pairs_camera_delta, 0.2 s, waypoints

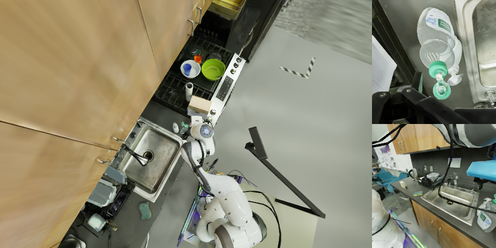R 13 45 1091, -24 3 97, -71 67 -20, 89. Camera 1466, 0 -27 -96

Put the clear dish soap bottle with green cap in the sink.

position x=+5 y=-35 z=+9 rotation rx=+0.4 ry=-0.1 rz=-0.6
